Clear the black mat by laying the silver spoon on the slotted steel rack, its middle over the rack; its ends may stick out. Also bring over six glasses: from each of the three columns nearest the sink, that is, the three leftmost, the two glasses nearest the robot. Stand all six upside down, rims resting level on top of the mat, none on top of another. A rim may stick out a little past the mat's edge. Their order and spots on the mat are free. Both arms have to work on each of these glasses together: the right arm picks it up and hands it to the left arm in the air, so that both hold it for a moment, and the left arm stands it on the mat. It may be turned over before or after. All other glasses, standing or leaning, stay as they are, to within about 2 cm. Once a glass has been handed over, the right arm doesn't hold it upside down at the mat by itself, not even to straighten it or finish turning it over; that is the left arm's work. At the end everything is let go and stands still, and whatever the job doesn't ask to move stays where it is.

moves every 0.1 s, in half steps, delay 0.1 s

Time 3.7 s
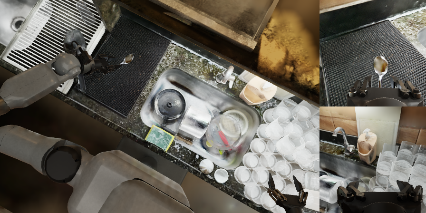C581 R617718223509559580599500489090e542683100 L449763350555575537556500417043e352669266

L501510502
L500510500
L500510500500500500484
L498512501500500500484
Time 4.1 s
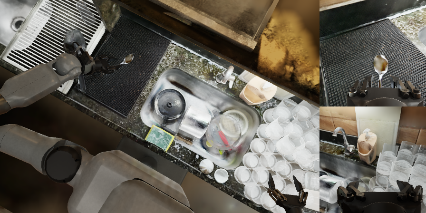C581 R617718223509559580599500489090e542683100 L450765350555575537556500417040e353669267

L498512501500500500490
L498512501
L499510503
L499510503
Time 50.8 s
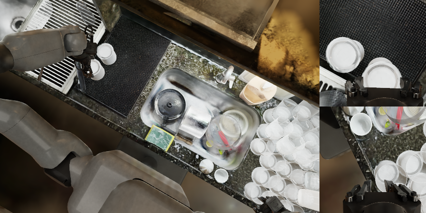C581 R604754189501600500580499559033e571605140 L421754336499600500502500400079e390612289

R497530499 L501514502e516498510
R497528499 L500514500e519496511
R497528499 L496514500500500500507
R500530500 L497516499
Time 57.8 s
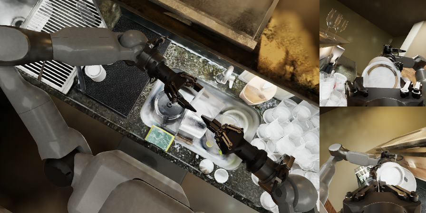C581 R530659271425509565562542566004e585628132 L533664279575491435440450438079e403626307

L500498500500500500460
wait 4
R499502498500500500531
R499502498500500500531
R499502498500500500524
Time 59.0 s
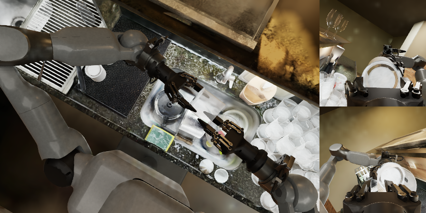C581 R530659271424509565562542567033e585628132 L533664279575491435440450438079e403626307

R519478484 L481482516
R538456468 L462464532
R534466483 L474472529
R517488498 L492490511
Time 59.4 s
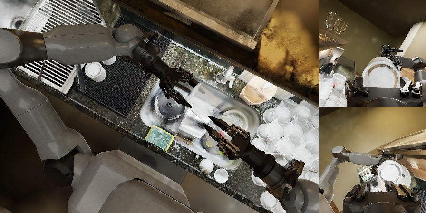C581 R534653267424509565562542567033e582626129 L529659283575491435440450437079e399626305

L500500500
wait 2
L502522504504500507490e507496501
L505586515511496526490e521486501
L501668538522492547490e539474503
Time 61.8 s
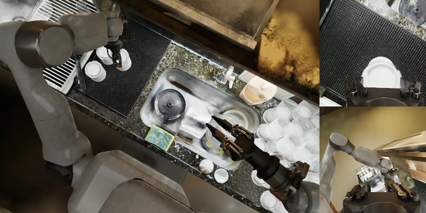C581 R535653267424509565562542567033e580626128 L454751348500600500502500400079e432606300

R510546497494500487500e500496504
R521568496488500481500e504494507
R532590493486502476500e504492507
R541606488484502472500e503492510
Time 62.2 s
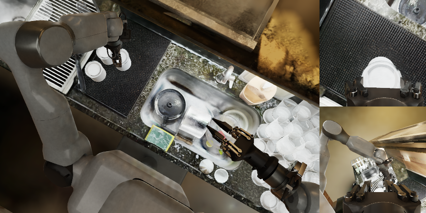C581 R538664265426521564566538564033e580625129 L453751348500600500502500400079e432606300

R549620482480500470500e506490513
R561630474478498466500e507490514
R569638463477498462500e505490515
R579642452476498461500e504490513
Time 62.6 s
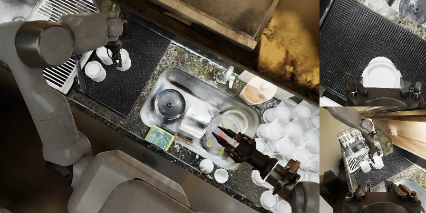C581 R549689261434547559574529561033e581623131 L453751348500600500502500400079e432606300

R586640439473496460500e504488513
R595636430473496460500e505488515
R601630420470494459500e506488517
R605620411470492459500e506488517
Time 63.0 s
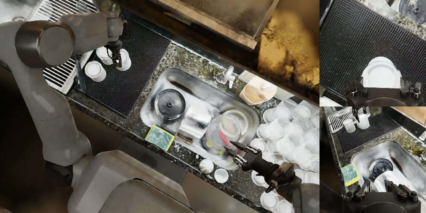C581 R568718247451575545579516559033e581621133 L453751348500600500502500400079e432606300

R608606408471490461500e506490517
R606594404472488462500e506490517
R604580405473488464500e506492517
R596566407473488469500e505492515
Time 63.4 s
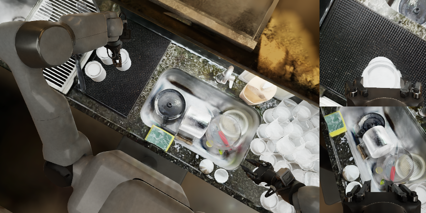C581 R593741226476595522576504565033e583619136 L453751348500600500502500400079e432606300

R590554412475490472500e505492515
R581542421478490475500e504494513
R569530432482490478500e503494510
R554522446485492483500e502496508
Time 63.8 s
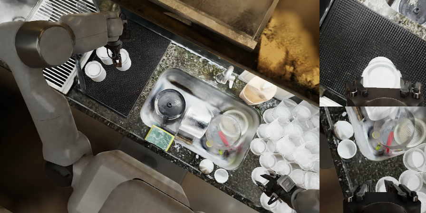C581 R609748211492599507572501570033e583618138 L453751348500600500502500400079e432606300

R538514461487494488500e504496507
R522510478492496493500e503498505
R506506490e501500502
R499504498
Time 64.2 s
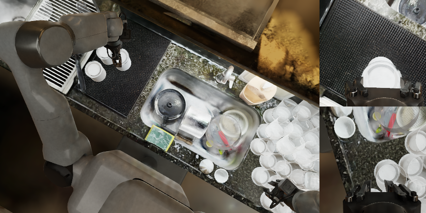C581 R616751204500600500569500572033e584618139 L453751348500600500502500400079e432607300

hold
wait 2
R499514498 L500508500
R497524499 L500514500
R496526497 L501516497
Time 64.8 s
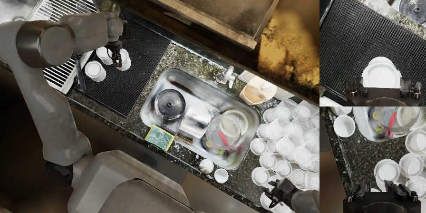C581 R616752204500600500569500572033e585618140 L453752348500600500502500400079e433607300

R497528499 L502516499
R499530498 L504518498
R497528499 L504518498
R497528499 L504518498499500498507
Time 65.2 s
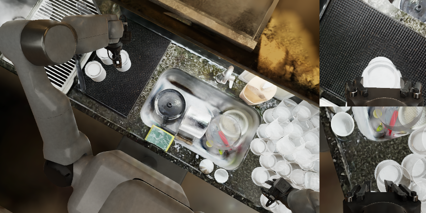C581 R616758204500600500569500572033e588621141 L453756348499600500502500400079e433609302

R500530500 L504518498
R499526498 L504516498
R499518498 L504512498
R500512500 L504510500
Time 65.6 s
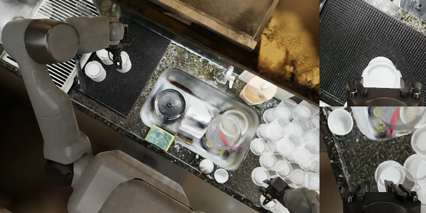C581 R616763204500600500569500572033e590624141 L453759348499600500502500400080e433611304

R501508502 L504506500
R500506500 L504504498
R503502501502500499467 L504502498500500500514
R502500499500500500467 L504502498500500500510
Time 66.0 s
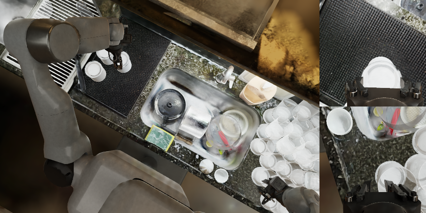C581 R616764204500600500569500572028e591625142 L453760349499600500502500400080e434612304

R500498500500500500478 L504500498500500500508
L503500496
R504498503
hold
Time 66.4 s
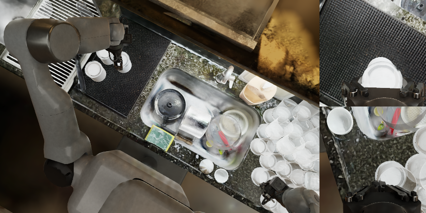C581 R615764204500600499569500572003e590623141 L453760348499600500502500400089e434611304

hold
R501470502 L500484500
R501442502 L500470500
R499408507503500501498 L501450502
R495390512504500503498 L498440501
R476392528509502509498 L512436487496500491500
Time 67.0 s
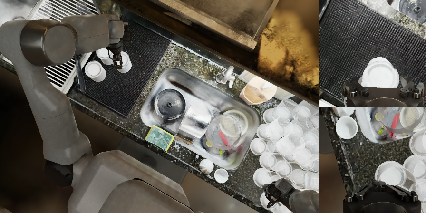C581 R613749204497600500569502572003e583618139 L454751348500600500502500400089e432607300

R454402543513506518498 L523438475489500483500
R440414550516508523498 L537440459483502475500
R437422554517508525498 L549440451480504470500
R434424556518506527498 L554438446479504468500
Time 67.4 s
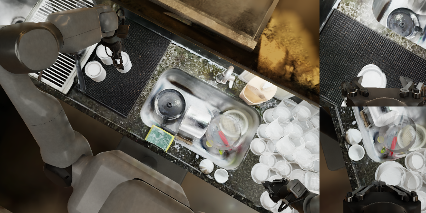C581 R602733212483598509572506569003e577614135 L460741341513599490500490401089e425602295

R432426556518506527498 L555438445479502468500
R432426556520508526498 L556438447479502468500
R429426556518508527498 L555440445479504468500
R429426554519506529498e489500492 L555438445478504466500
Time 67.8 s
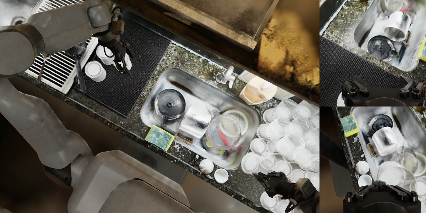C581 R586716225462589524575514565003e574616131 L473727328537589473493473404089e413602292

R427426555519506529498e493498495 L555438445477504467500
R432430548515506526498 L554438446479504468500
R430432548515506526498 L554438446479504468500
R432434548515506526498 L554438444478504466500
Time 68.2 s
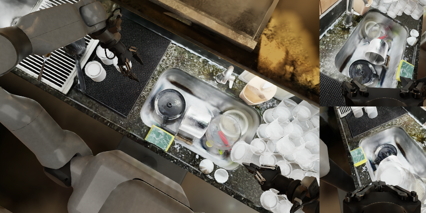C581 R573704234448578535575520563003e573617129 L483715318554574460484462409089e405605291

R433438545515504526498 L554440444478504466500
R436438546516504523498 L552438443478504469500
R435438544516504523498 L552440443478504469500
R435438544516504523498 L554440442478504469500
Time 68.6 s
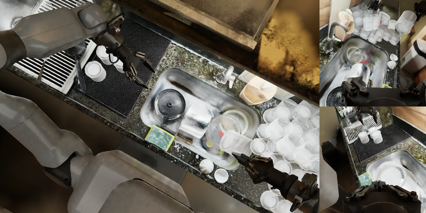C581 R558689245437562547573528562003e574621126 L496701306569549447471453417089e397611293

R435438544514504524498 L553440440477506467500
R434438542514504524498 L551440441477506467500e475546522
R433438540515504526498 L549442442478504469500e479548524
R433438540515504526498 L551440441478504469500
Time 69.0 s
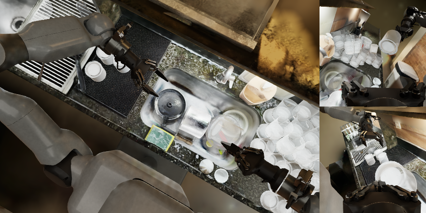C581 R547678253431547555571533562003e575624125 L506690296576526440458448425089e394617296

R433438540514504524498e512512501 L553440440477506467500
R430436539516504523498e515512504 L551442441477504467500
R432438539514504524498 L548442440478504469500
R442450531513502521498 L541452448482504473500
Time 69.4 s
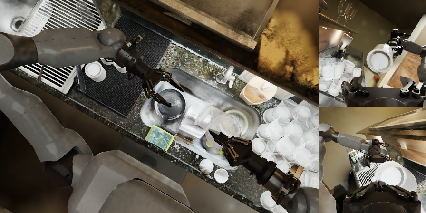C581 R535666262427528562568539562003e578627125 L517677284577497436444449435089e395625302

R452458524511500517498 L533462459486504480500e517534529
R471476513505500511498 L518482478493502490500e506524517
R487490502 L505494493
R497496499
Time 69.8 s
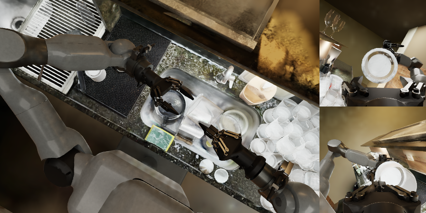C581 R528659266426518565565542563003e581630126 L522670277575483436437451440089e397630307

R498496501
R498496501
R498496501
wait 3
L510492497499502498500
L521484494
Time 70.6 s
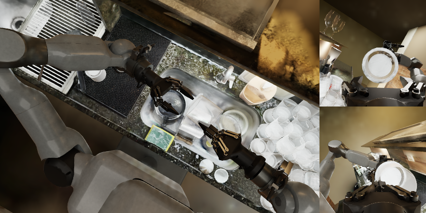C581 R527659267426518565565542563003e581630126 L523670278575483436437451440089e398630307

L532476488
L538472486
L533474486
L525478487
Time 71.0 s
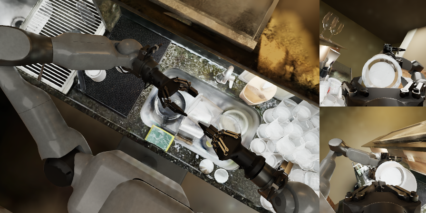C581 R527659267426517565565542563003e581630126 L530665275574482435436451440089e402628308

L513488494500502500460
L503496496500502500460
L500500500500500500460
L500500500500500500460
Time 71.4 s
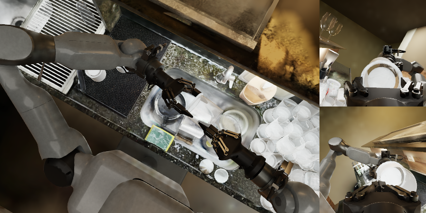C581 R527659267426517565565542563003e581630126 L531664274574482435436451441082e404627308

L500500500500500500460
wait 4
R499500498500498500532
R499500498500500500532
R501504502499500498525
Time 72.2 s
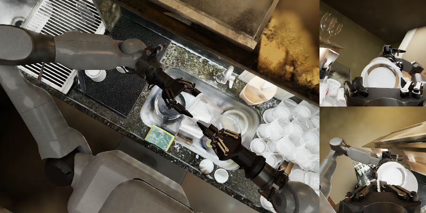C581 R527658266425517564564542564017e582630127 L531664275574482435436451441082e404627308

R503504501499500498508
hold
hold
hold
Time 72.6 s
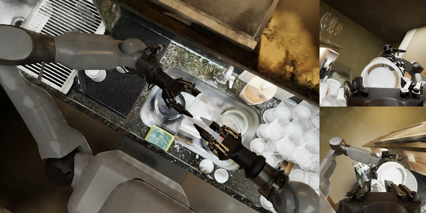C581 R527659267425518564565541564033e581630126 L531664275574482435436451441082e403627308

hold
R519472484 L481478516
R538444468 L464458531
R534454483 L473468527
R516482496 L492490511
hold
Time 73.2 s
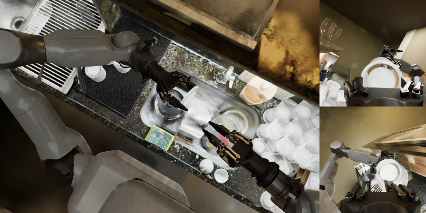C581 R532652263425518564565542564033e576629123 L527658278574482435436451440082e399626305

hold
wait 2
L500520500501500506490e502498499
L502574499510498524490e510486497
L498648501519496546490e521470494
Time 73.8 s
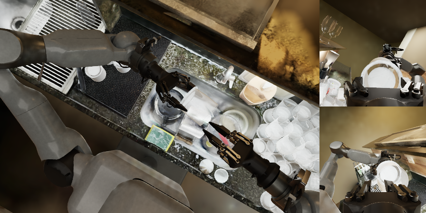C581 R532652262425518564565541564033e576629123 L527662278575487435438450440082e400625305

L474708511531494565490e532458488
L433752531540492580490e536450482
L380764560550490587490e539442476
L324752591557490590490e543440470
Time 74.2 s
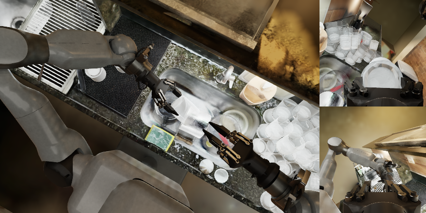C581 R532652262425518564565541564033e576629123 L514715285568549445475446420082e407615301

L277712617560492588490e543440465
L252656634562496583490e541444461
L250596635558500576490e537450461
L277544621549502563490e531458464
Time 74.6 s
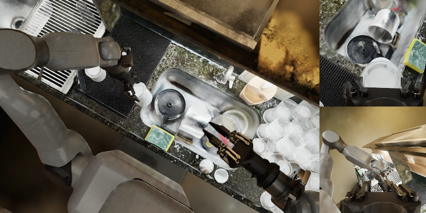C581 R532652262425518564565541564033e576629123 L471748309529593477500476403082e414605295

L328510593539502546490e523468470
L394498556523500529490e515480481
L458496519508500512490e507492492
L491498504
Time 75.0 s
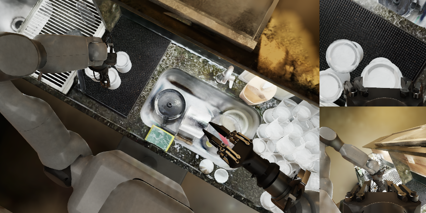C581 R532652262425518564565541564033e576629123 L441751325500600499502499400082e418599290

hold
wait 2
R505508502e500498500
R519528506497504495500e499496503
R544558512491510487500e498490505
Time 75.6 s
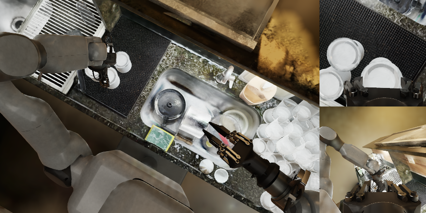C581 R533654262426519564566541563033e576628123 L441751325500600499502499400082e418599290

R567586513487514482500e497484508
R587610508482516478500e497478513
R602634498477516471500e496474515
R617650484474516466500e496470520
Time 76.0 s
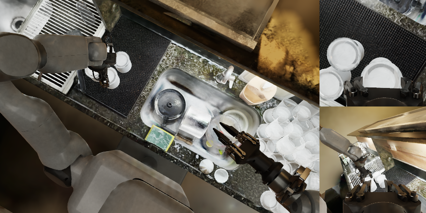C581 R549675263438539568578535552033e575625125 L441751325500600500502500400082e418599290

R629662462471516465500e497468521
R637670438466514463500e496466524
R639672412462512461500e497464526
R638664388460508460500e496464529
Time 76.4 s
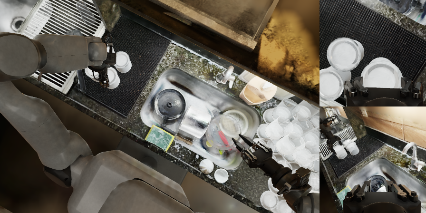C581 R572705254456565562589523540033e575619128 L441751325500600500502500400082e418599290

R635652363457504463500e497466530
R629636348457500463500e498468532
R619618335458498465500e498468532
R603594332458494470500e498470532
